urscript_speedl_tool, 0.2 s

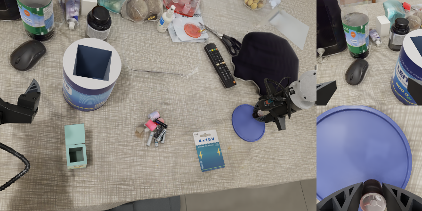R 587 668 257, 1 100 -1, -16 1 99, 22. L -124 484 199, 14 59 80, 99 0 -17, 90. Camera 704, 30 89 33, 95 -32 0

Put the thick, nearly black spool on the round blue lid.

speedl(in_tool([0.000, 0.000, 0.026, -0.01, 0.01, -0.01]), a=5) # right
rq_move(222) # right
speedl(in_tool([0.000, 0.000, 0.000, 0.00, 0.00, 0.00]), a=5) # left
rq_move(0) # left
